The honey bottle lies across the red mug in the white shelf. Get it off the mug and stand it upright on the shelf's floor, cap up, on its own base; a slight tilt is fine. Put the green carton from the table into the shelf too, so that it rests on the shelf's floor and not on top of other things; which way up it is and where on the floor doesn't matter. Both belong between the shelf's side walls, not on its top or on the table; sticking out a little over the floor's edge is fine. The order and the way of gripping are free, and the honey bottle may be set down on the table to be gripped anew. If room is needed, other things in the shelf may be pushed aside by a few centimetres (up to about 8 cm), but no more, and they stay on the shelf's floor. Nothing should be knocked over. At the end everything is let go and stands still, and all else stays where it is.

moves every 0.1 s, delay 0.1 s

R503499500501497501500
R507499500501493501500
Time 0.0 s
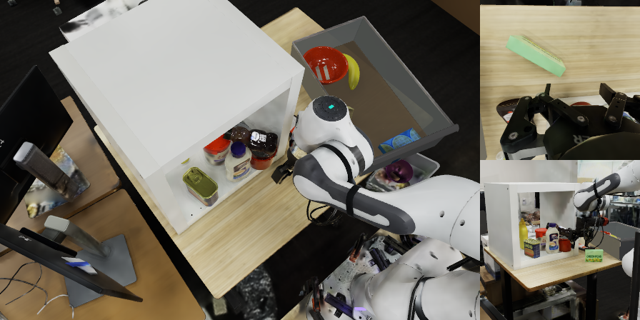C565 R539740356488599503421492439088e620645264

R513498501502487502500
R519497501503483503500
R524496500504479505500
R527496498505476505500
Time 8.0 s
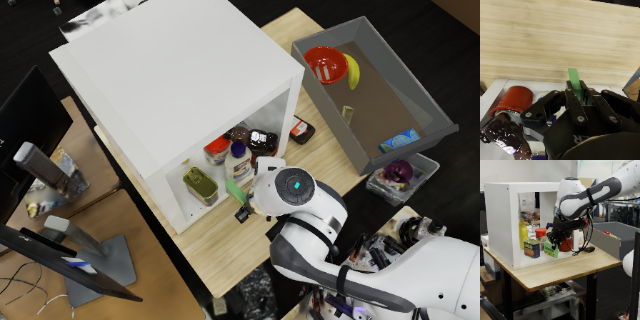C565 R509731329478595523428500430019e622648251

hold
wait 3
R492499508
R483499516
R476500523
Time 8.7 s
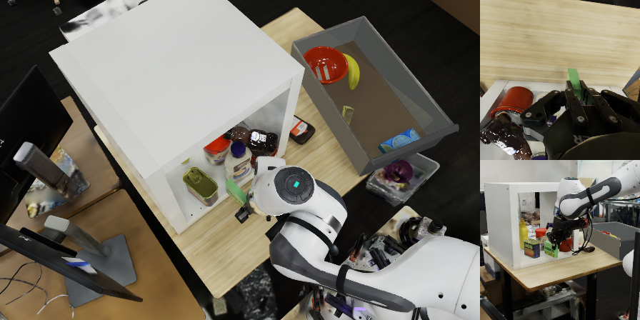C565 R508731330478595522428499431019e621648253

R472503529
R477504524
R478505524502498499490
R479504523503497500490
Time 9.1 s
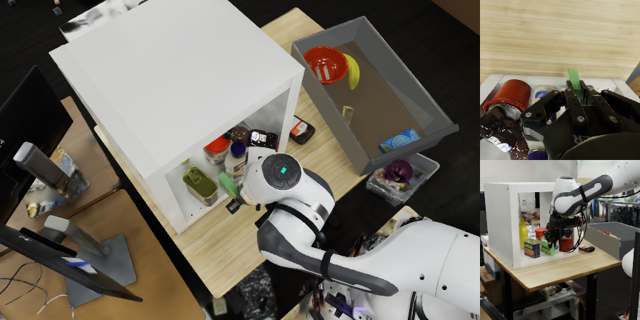C565 R503731335478595521427498432019e615646257

R481502521503497500490
R483504519503498500490
R486505517503498500490
R488506516503498500490
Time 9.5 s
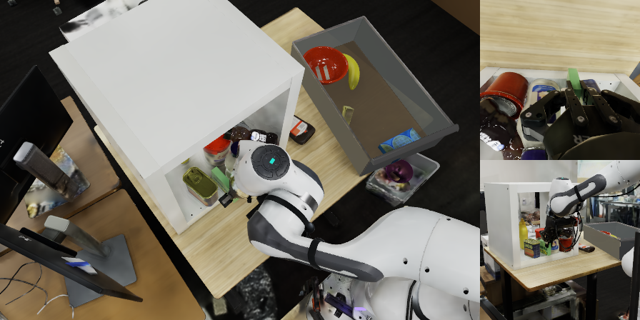C565 R498732339478595520427498431019e610644262

R490506514503498500490
R492507512504498500490
R493508511504498500490
R494509509504498500490
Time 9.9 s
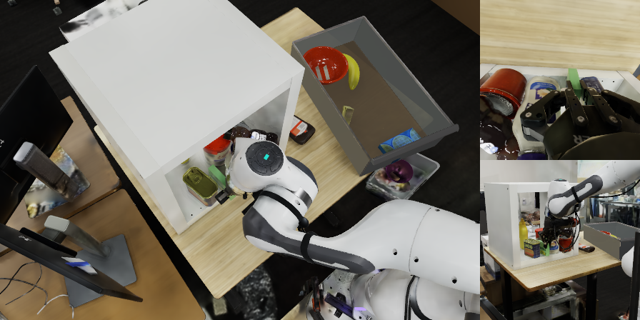C565 R496734341478596520428498431019e607643265

R496507508503498500490
R497504507503499500490
R498503507503499500490
R498503507503499500490
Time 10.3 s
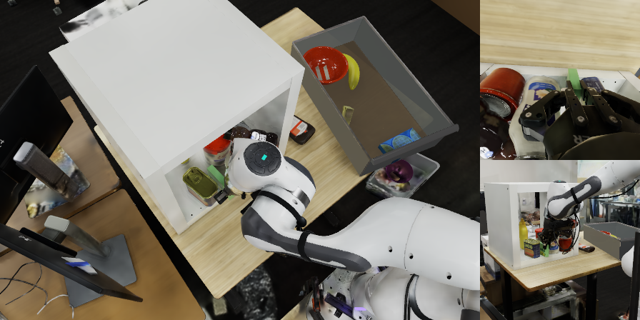C565 R496735342478596520428498431019e606643266

R498503507503499500490
R498503506503499500490
R498502505503499500490
R499501503
hold
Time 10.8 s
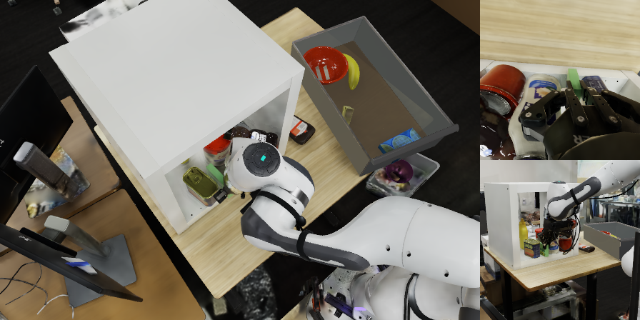C565 R495735343478595522429500430019e606643267

hold
hold
hold
R501501500500500500514
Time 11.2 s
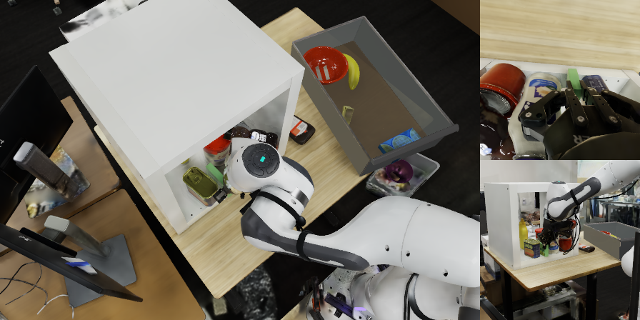C565 R495736343478595522429500430019e606643267

R501501500500500500510
R505498495500500500510
R510495491
R514491486
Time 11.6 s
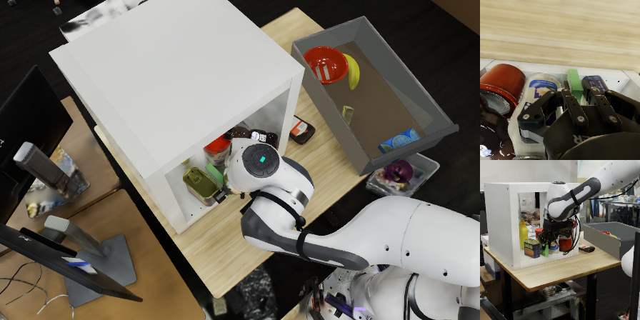C565 R495736343478595522429500430029e606643266

R518487481
R523482479502498499500
R528478479502496498500
R531474485505492496500
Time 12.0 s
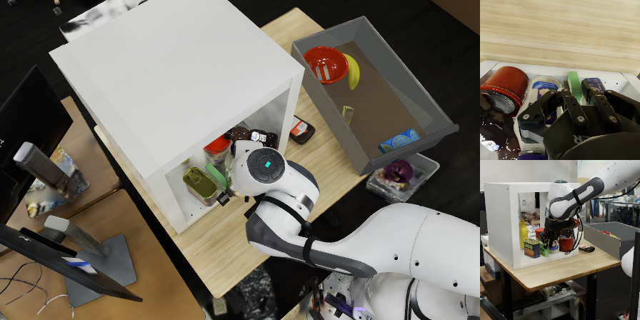C565 R499733341479594525429503430029e610644262

R533472491507489495500
R534469501510485493500
R535468508511482491500
R532468514512480490500
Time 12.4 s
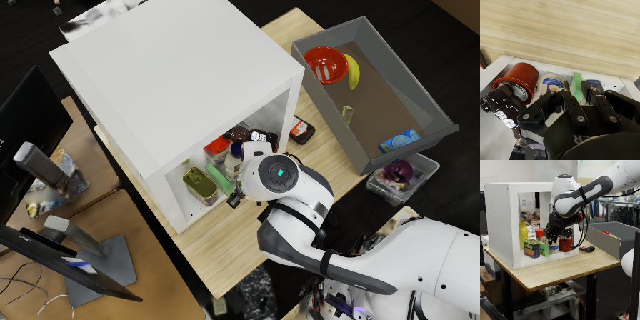C565 R506725341481593532437514423029e616646255

R529468518513479489500
R526470521513479489500
R523472522513479488500
R521476526513479488500
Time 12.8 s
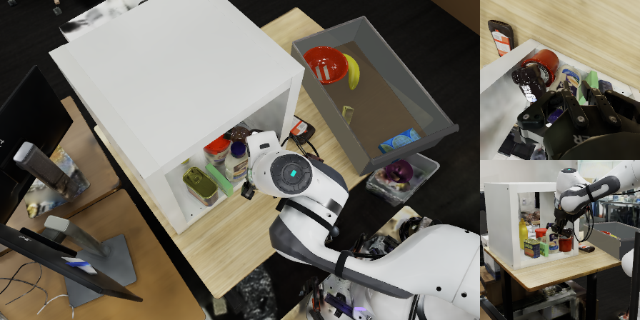C565 R512716349483589543455532417029e620648252

R519481527512480489500
R514486521509484492500
R511492520507486494500
R510496518506488495500
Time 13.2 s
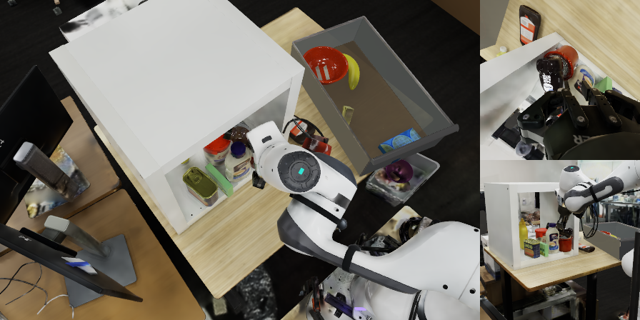C565 R516712356485585550471545415029e621648252

R510498517506489495500
R509499516505490496500
R507499511503492497500
R506500509502494498500
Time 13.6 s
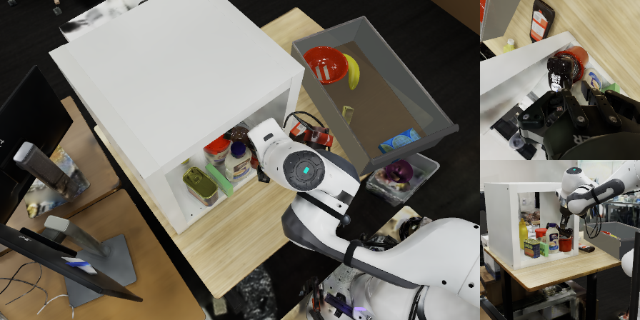C565 R518712360484583554480550416029e621648252

R506500509502494498500
R505501510502494498500
R506502511502494497500
R506502511502494497500
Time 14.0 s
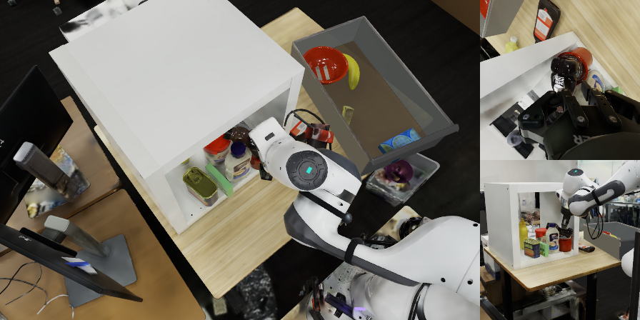C565 R519713362483582555483553417029e621648252

R504501509501495498500
R503499506501496499500
R503498504500496499500
R503498503500497499500
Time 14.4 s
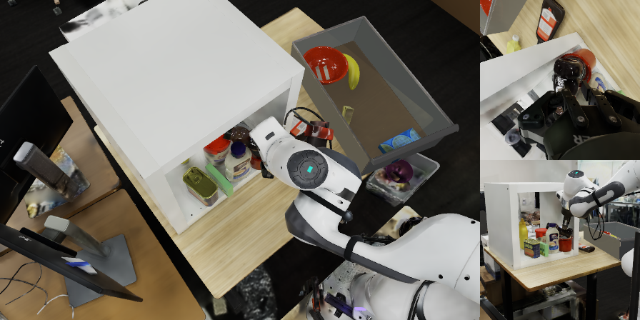C565 R519714364483581556485554417029e621648253

R503498503500497499500
R503498503
R503498502
R502499501
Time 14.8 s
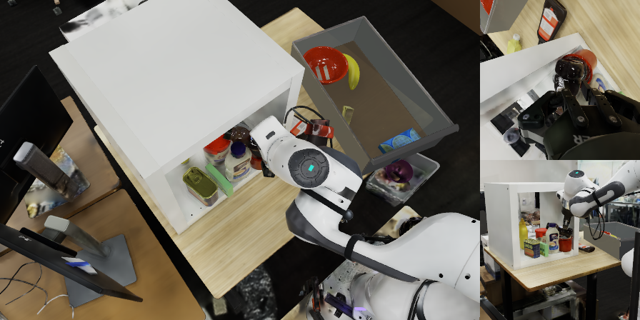C565 R519714365483581556487554417029e621648253

hold
R499500497
R499500497
R499500497
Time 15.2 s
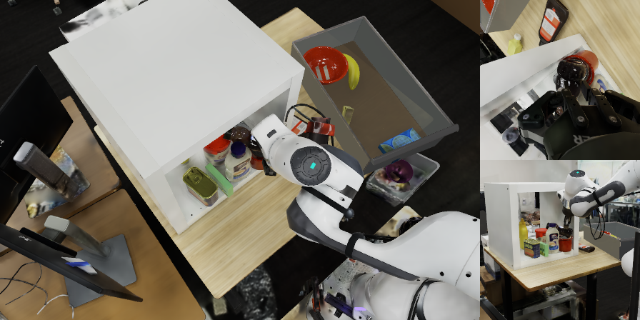C565 R520713365483581556488554417029e621648253

R500500498
hold
hold
hold
R501500499500500501540
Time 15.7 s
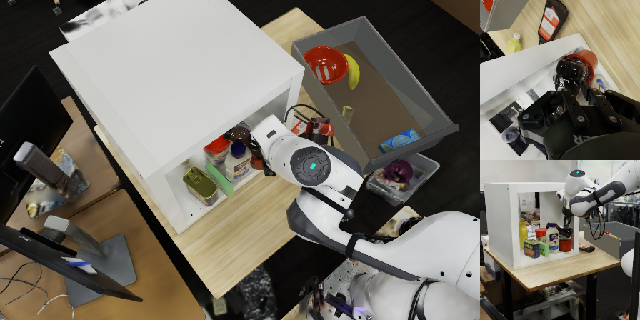C565 R520713365483581556489554417029e621648253

R500499499500500501540
R498504504500501500540
R495509508500501500540
R493514514500500500533
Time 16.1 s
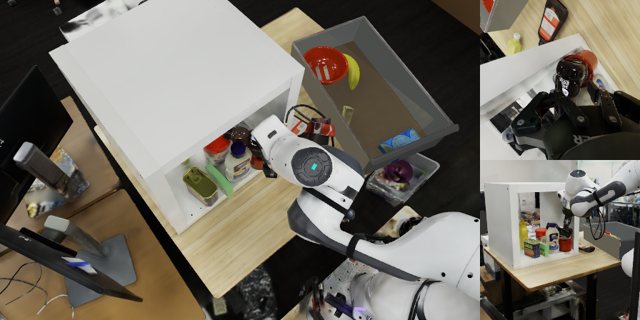C565 R520714365482581556488554417057e621648253

R491517518500501500523
R492517520500501499513
R493515520
R493511518
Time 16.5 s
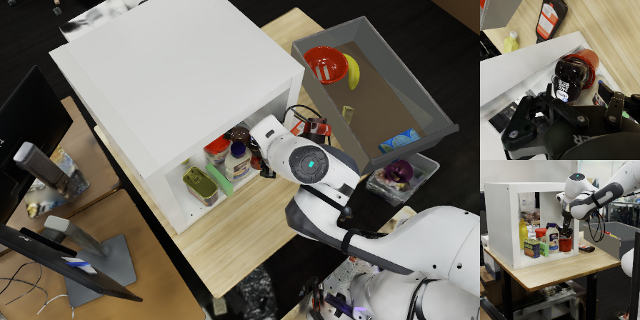C565 R518718367481582555489553416085e619646256

R493507517
R493505516
R492503517
R492503517501503500500
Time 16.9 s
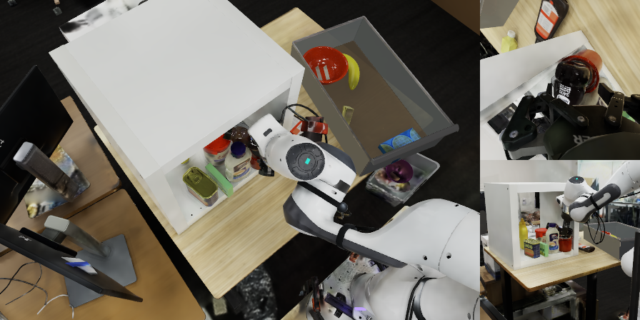C565 R518721370481582554489553416085e616645258

R492503516
R492502514
R493501512
R494499510
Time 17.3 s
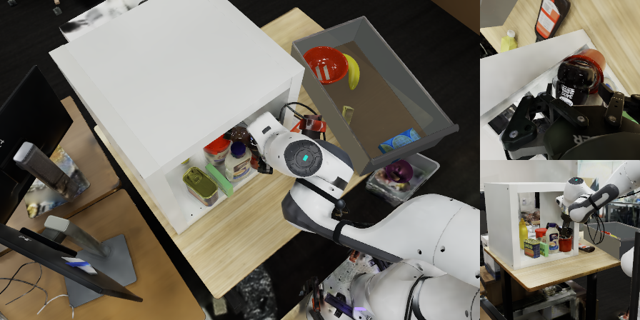C565 R517722372481582554489553416085e615645260

R494499509
R495498509
R495499508
R496500505
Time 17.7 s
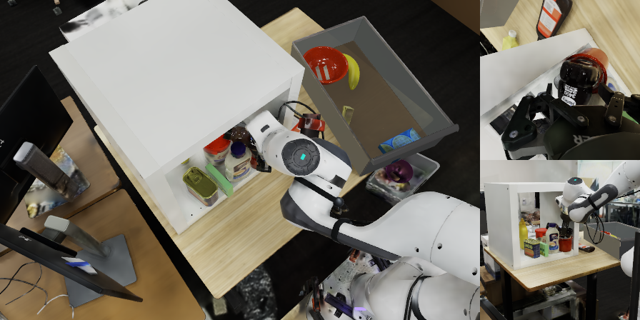C565 R516721373482582555488554417085e613644261

R498501503
hold
hold
R501499499
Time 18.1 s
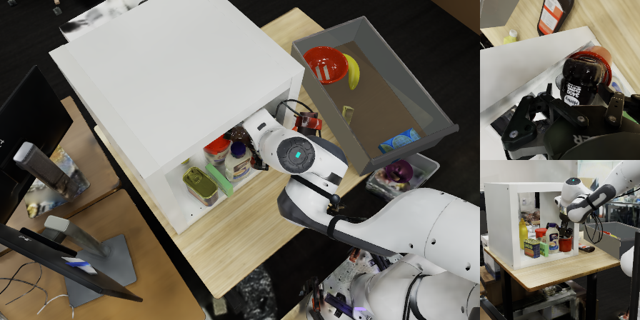C565 R515722374483582555487554417085e612644262

R501499498
R501499498
R501499499
R502499499
R502499499
R502499499
R502499499
R502500499
R502500499
R502501499
R502501499
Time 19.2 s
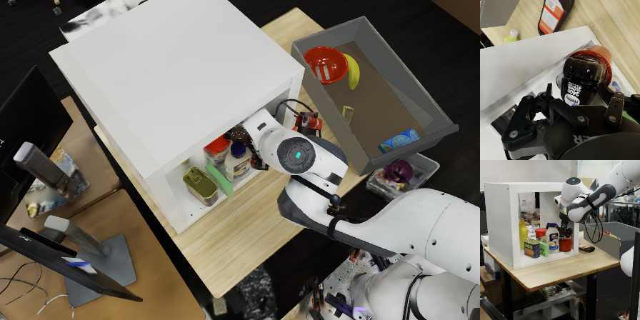C565 R515721374483581556487554417085e612644262

R502501499
R502502499
R502501499
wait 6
R500501499498506504460
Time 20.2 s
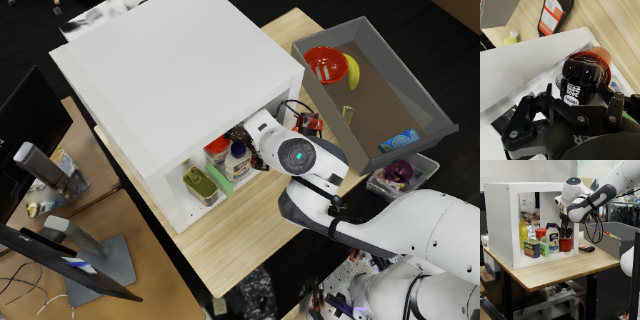C565 R516721374483581556487554417085e612644261

R500502498496513509460
R500502497497512508460
R500502497497508505460
R499501497498504503460
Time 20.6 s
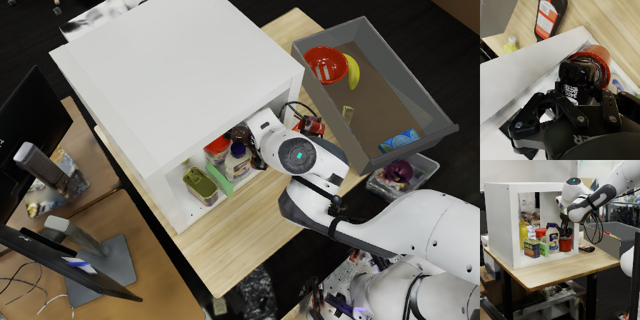C565 R516722374483581556477552417057e612644261

R498502497499503502460
R499496495500503503460
R501491493501504504460
R502486491502505506490
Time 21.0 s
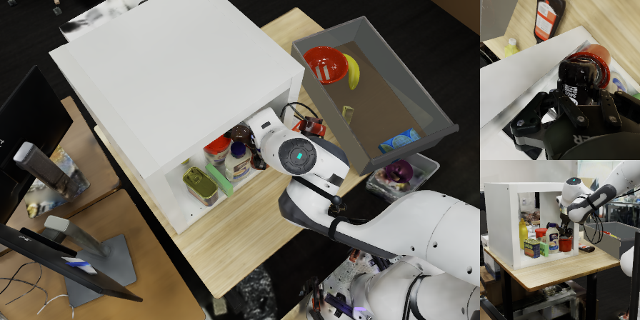C565 R516721374483581556474551418053e613644260

R503480491503506507490
R503475491503508508490
R503471492503511509490
R505471491502511508490
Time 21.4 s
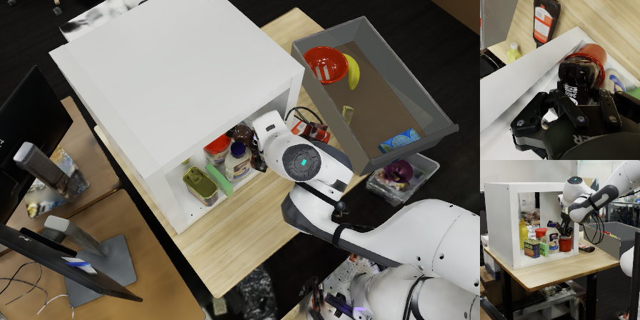C565 R518718371483579558464550421053e615646256

R506473490501510508490
R514473485501507506490
R521472481501505505490
R530476476500498503490
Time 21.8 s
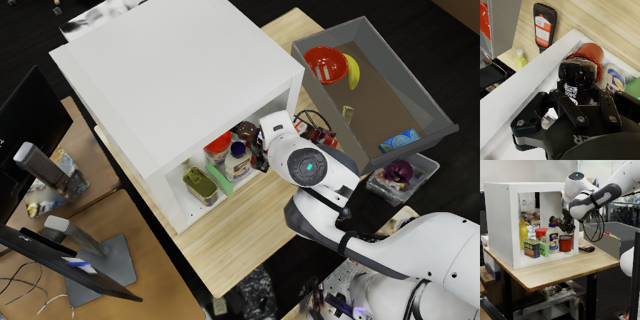C565 R521713368484579560455548425053e619649250

R536479472500492501490
R531484476500490501490
R531493479500485498490
R530501482500480496490
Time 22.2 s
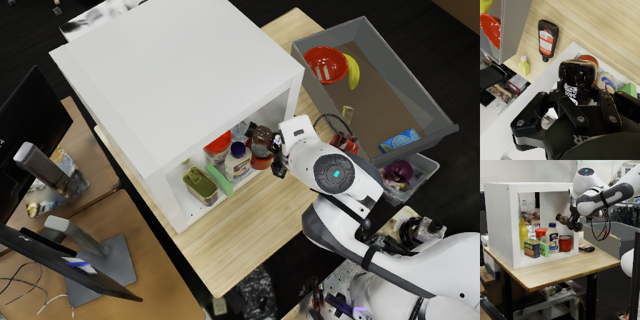C565 R532710362482579558459548422053e630654244

R528510485500475493490
R526516488499472492490
R521519491500471491490
R518521494500471491490
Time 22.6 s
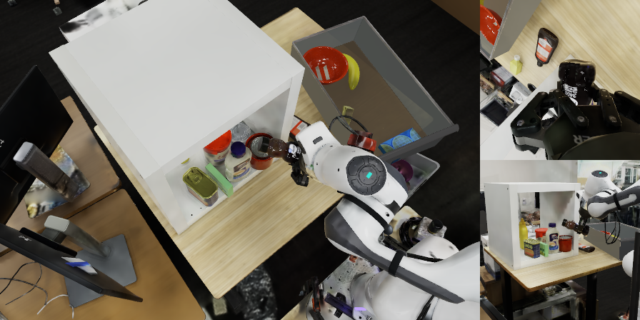C565 R541717358477583551482548414053e641659242

R514522497501471490490
R512522500502472490490
R510523502502472490490
R509523503502471490490
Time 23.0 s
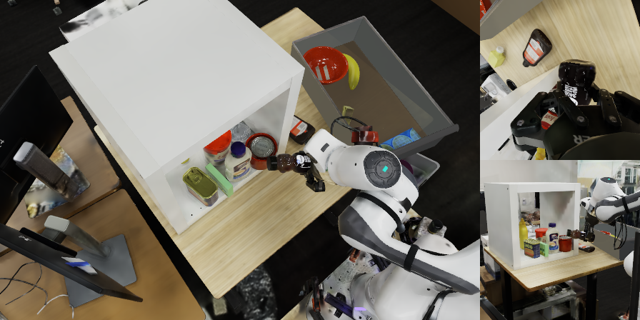C565 R547727357474587543510546412053e648661246

R508523505502471490490
R507524506502471490490
R506527508502472490490
R505528510502473490490
